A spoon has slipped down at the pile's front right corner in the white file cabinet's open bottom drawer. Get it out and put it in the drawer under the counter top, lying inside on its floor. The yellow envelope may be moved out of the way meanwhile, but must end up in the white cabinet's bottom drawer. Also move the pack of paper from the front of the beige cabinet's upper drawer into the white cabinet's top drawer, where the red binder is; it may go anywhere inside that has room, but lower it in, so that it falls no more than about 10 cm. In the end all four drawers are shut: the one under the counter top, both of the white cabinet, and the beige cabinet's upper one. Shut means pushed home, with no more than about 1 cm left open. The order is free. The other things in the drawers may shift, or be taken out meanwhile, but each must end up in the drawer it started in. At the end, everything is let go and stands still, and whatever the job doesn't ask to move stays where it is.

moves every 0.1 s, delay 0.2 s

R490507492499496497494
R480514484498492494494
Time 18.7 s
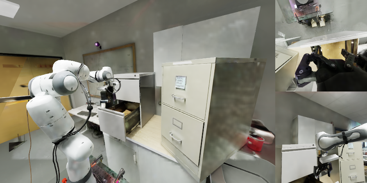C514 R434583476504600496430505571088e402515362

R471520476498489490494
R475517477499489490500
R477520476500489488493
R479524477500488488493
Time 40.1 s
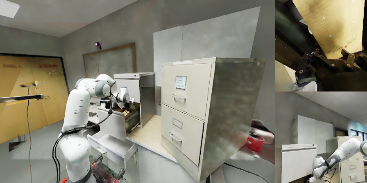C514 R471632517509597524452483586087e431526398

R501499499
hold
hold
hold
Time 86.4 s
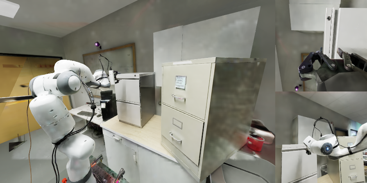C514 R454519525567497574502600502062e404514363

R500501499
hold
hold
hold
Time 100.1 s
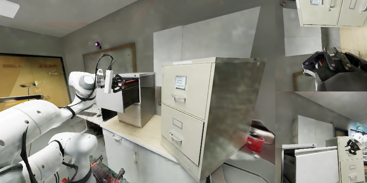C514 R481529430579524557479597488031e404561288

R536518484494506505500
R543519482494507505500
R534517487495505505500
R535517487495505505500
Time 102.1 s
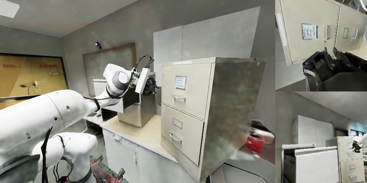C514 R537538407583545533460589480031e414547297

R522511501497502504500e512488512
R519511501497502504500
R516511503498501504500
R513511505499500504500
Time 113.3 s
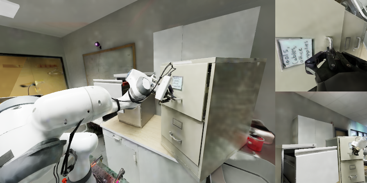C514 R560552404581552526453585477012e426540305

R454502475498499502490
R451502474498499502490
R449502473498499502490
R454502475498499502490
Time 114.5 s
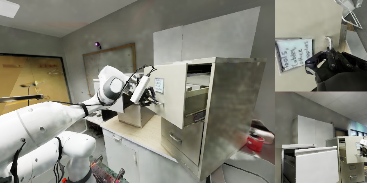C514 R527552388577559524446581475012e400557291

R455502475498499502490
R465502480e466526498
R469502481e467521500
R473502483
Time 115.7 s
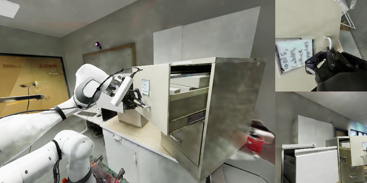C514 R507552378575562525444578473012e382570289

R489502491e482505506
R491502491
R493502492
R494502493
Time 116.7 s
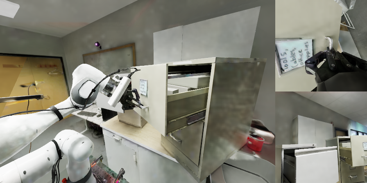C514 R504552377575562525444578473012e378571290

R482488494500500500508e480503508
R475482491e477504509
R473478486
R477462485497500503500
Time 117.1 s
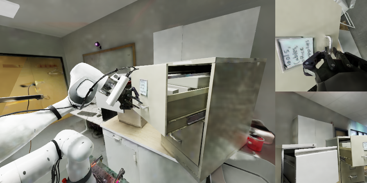C514 R502550377575561526444579474028e377572291

R482448487497500505500
R488433491497499507500
R495424496497499508500
R503420503496498510506
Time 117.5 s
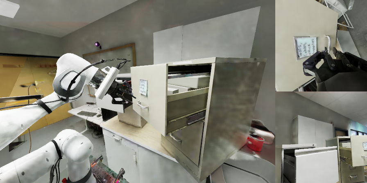C514 R492537371574562525443578475028e373570294

R509418508495498511506
R518418513494498513514
R524418516494499513508
R536421521494499514523
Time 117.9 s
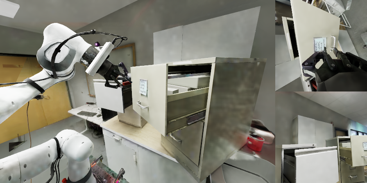C514 R490518369571566525439575474035e377558298

R545425525494500514516
R540446521495500511532
R543460522495500510522
R543469522495500509516
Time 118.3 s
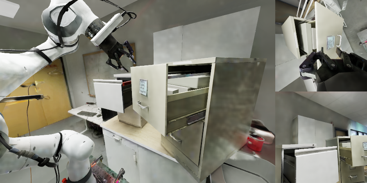C514 R496497373563574524432567472058e389538309

R545472521496500509506
R537477516497500507500
R540485518497500507510
R542492520497500507510
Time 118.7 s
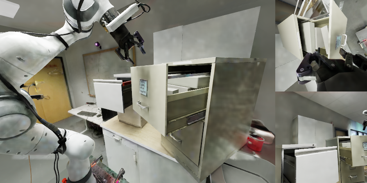C514 R508489379556580522426560469078e401525323

R545497521497500507508
R539498517497500505500
R534501515497501504500
R528502513497501503500
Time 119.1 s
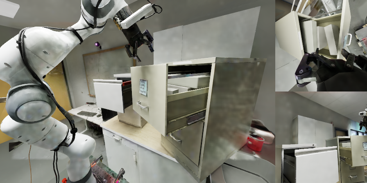C514 R518489384551584522423555468088e410520333

R524504511498500503500
R521505508498500502500
R519504507
R517503506498500501500
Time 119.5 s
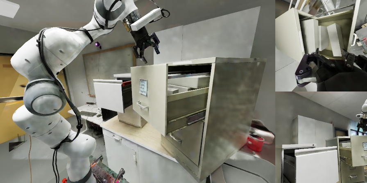C514 R524491387548585521421552468087e414518339

R516502506
R516502506
R516502506499500501500
R516501506
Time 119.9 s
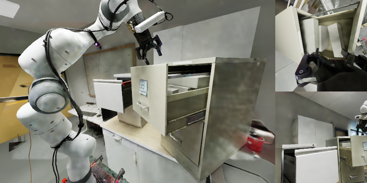C514 R527493388546586520420550467087e417517342

R515500505
R512498504
R510497503
R509496503
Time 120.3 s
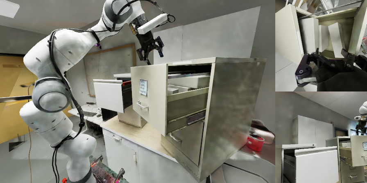C514 R529494389545587520419549467087e418517344

R508497502
R508497502
R507498502
R506498502
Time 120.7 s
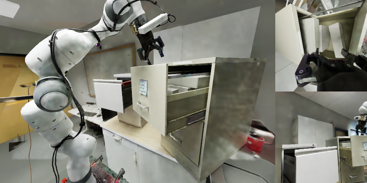C514 R529494389545587520419549467087e418517344

R504499501
R502499501
hold
hold
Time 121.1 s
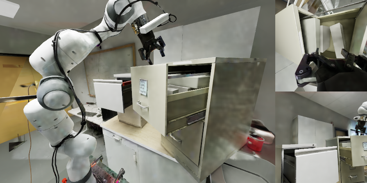C514 R531493390546587519420549467087e419516346

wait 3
R500512501496495505500
R500523502493490510500
R500533502489487515500
R500536502486486517500
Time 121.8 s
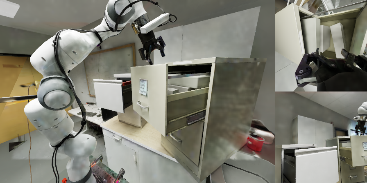C514 R531495390543588520420547463087e421516349

R500536503484486518500
R499535503482486517500
R498537502480487516500
R499542500479489516500
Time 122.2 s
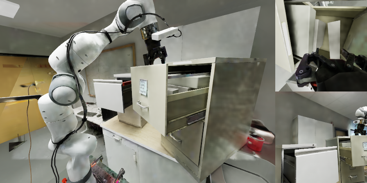C514 R531506391524595520421531447087e427517358

R501535497483494513500
R500539491486497513500
R495540486489499513500
R491531485493500511500
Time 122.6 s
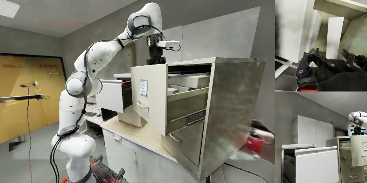C514 R532518395508600505426509434087e435520375

R489533484495501510500
R488536485496502509500
R489539487498501508500
R491541491500502506500
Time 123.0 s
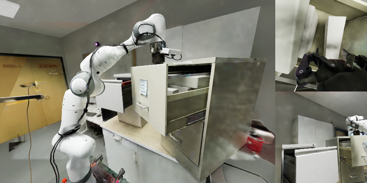C514 R532526393501600498426499433087e436520378

R492543494502502504493
R492543496503502504493
R491534500505501503494
R491524501505501503500
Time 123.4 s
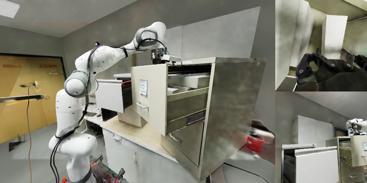C514 R531534390498600493426494433083e431518372

R492515501504501502500
R494509501
R495507500500502501460
R496507500499502500460
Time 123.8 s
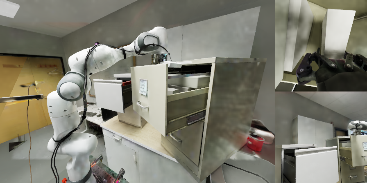C514 R530540390496600498426495432080e428517364

R497506500499502500460
R498504500500501500460
R499504501501501501460
R499504502501501501460
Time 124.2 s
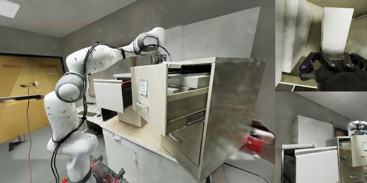C514 R529541390496600497426495433059e428516361

R500505502500501501460
R500505502500501501460
R500505502499501501460
R500505502
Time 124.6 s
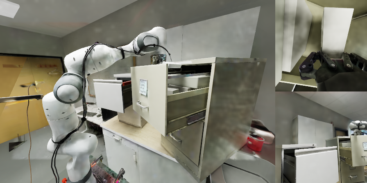C514 R529541390496600498426496433057e428516359

R500505502
R500505502
R500505502
R500497502
R500489502
R500480502
R501471502499500500490
R502458502499499498490
R503445501499498495490
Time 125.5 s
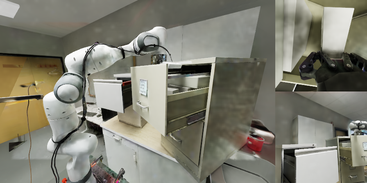C514 R529540390495600500425496434057e428517361

R503447501497498494490
R504455501496497493490
R502467502495497494490
R501475502495496495490
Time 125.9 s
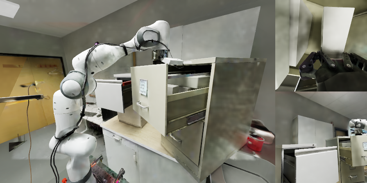C514 R529534390494600503423497436057e431518370

R500477501497496496490
R499477499497496496490
R500477499498497496490
R502478501498497495490
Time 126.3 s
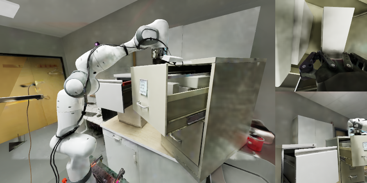C514 R529532391494600501424496436057e433519373

R503480504498498494490
R502483505499498495490
R501487504500499496490
R500492501
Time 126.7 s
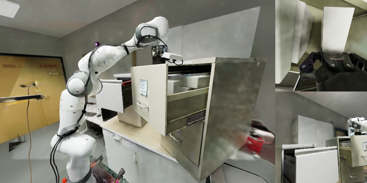C514 R529529390495600499425496434056e435520376

R500497498
R500500496
R500502497
R500502499
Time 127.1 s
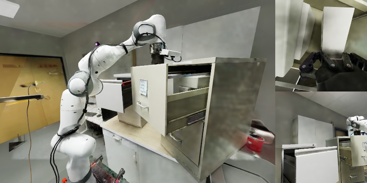C514 R530526391499600498425498434056e435520377

R500502500
R499502501
R499502502
R499502502
R500501502
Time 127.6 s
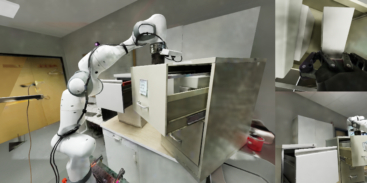C514 R530526390498600498425498434057e435520377

R500501503
R500500503
R501500503
R502500502
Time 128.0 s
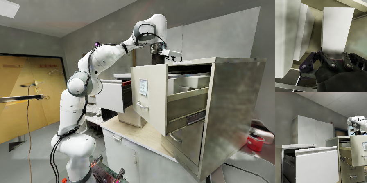C514 R529527390497600499425498433057e435520376

R502500500
R502500499
hold
hold
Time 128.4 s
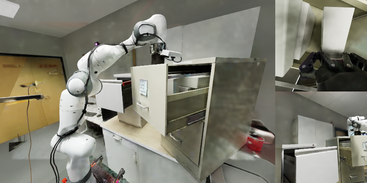C514 R529527391498600500426499433057e434519376

hold
hold
hold
hold
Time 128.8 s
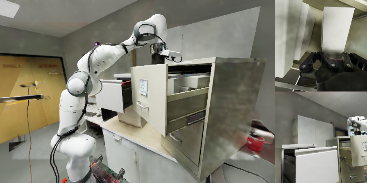C514 R530527391498600499426498433057e434519376

hold
R498478500503504493490
R497457499506507487490
R494437498509510481490
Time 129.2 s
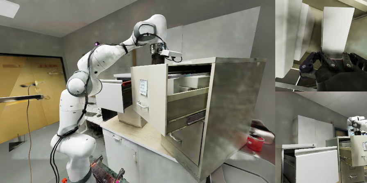C514 R530527391499600499425498434057e434519375

R491425497512510478490
R488421496513510477490
R488421497514509476490
R486424499513508476490
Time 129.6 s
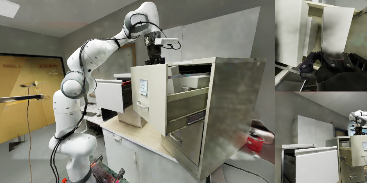C514 R529508389519598505419518444057e429517366

R486425502512508476490
R483426506511507476490
R482427509509506476490
R479429516508505476490
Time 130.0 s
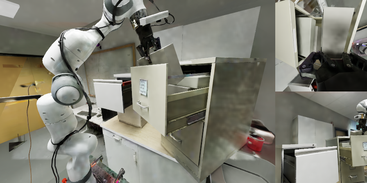C514 R523487384541590514421543456057e424516354

R477431521508505477490
R473440534508504480490
R470448545508502484490
R472463553507500489490
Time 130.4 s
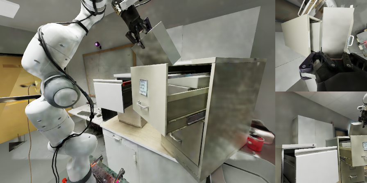C514 R514467385559578522429563467057e419516347

R476476558506499493490
R482484557504499496490
R485491557504498498490
R486495559504497499490
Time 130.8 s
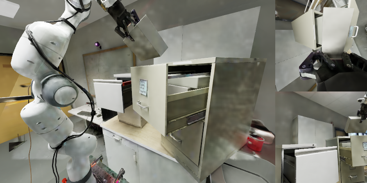C514 R501459395563572530433569474057e415516346

R485498562504496500490
R483500566504494502490
R482501568505493502490
R483502568505493503490
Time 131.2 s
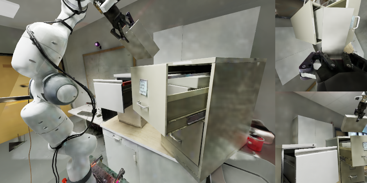C514 R494458405560572535431569478057e414516348

R483503568505494503490
R484503569505493504490
R485503568505494504490
R485503569506493504490
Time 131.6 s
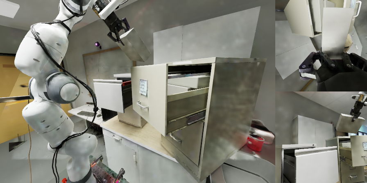C514 R487460415554573542428566478057e414515349

R485502570506494505490
R485503569507494505490
R484504570507494506490
R484504570507494507490
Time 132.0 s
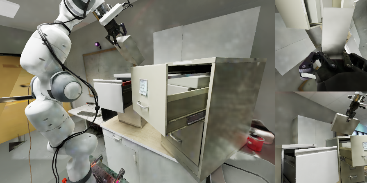C514 R480461428546574549424561478057e415515351

R483505569506494507490
R483506569506494508490
R484506569507495509490
R486505568507495509490
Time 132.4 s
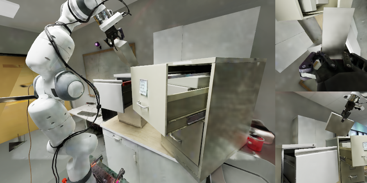C514 R472463440536575556419555478057e415515354

R486506568507495510490
R485506568507495511490
R484506566507496511490
R483506566508496512490
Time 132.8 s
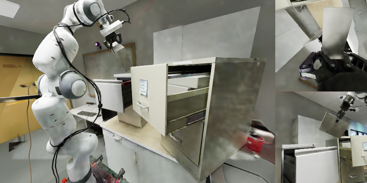C514 R464465453525575561414547477056e416515358

R481507566508497513490
R481508565507497513490
R481510564506497514490
R481511565505497515490
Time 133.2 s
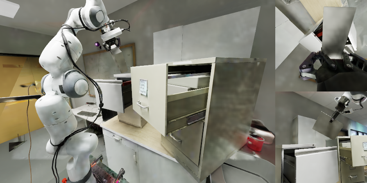C514 R456467465513574566410536477056e416515362

R482511564505498515490
R483514564503499515490
R483516563502499516490
R484518561501499516490
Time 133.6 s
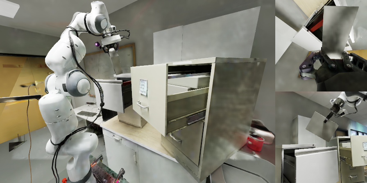C514 R448470477500573569406523475056e417515366

R488525558498501514490
R491530556496502512490
R494533552494502510490
R498540546491503508490
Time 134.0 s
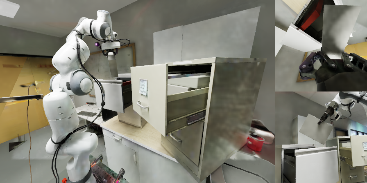C514 R441477489488574566404507474056e417515373

R503545540489503506490
R506547534487503505490
R508549528486503503490
R510550525485503502490
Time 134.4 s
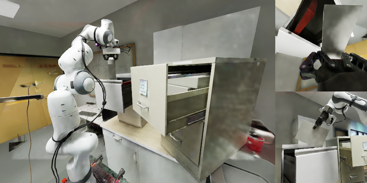C514 R439487497485579559403499476056e417516378

R512550523485503500490
R513553520484503499490
R513556518483504498490
R513548514485503498490
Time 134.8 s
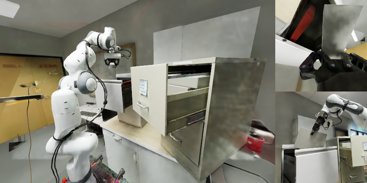C514 R438499501484586549403495478056e417518385

R511548513485503497490
R509549513485503497490
R508552513484503496490
R507555514483503496490
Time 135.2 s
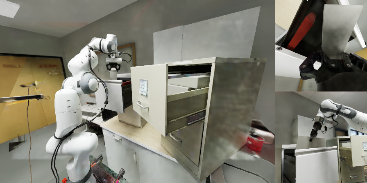C514 R440514504488593535402494481056e417520391

R508558515483503495490
R508559515483503495490
R509559513483503495490
R509559511483502495490
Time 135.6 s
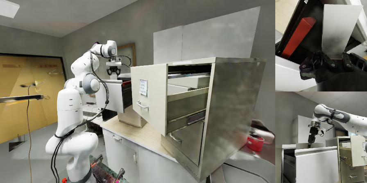C514 R439525507492597524402496483056e416522396

R509558508483502495490
R510557506484502496490
R510555503486502497490
R511551500489502498490
